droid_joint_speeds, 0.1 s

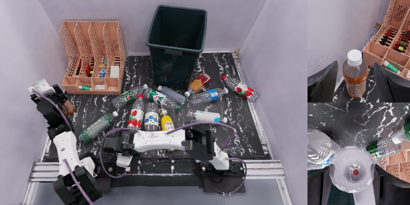R joints 85 121 98 -59 26 -86, 149 119 104, 46 8 -89, 15 97 17, 54. L joints 30 49 30 18 0 0, 289 479 263, 85 52 -1, 52 -85 0, 55. Camera -179 4 954, 51 1 -86, 0 -100 -2

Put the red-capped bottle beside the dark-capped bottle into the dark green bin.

[-0.11, -0.41, -0.10, -0.06, 0.19, -0.30, 0.85, 0.00, 0.00, 0.00, 0.00, 0.00, 0.00, 0.37]
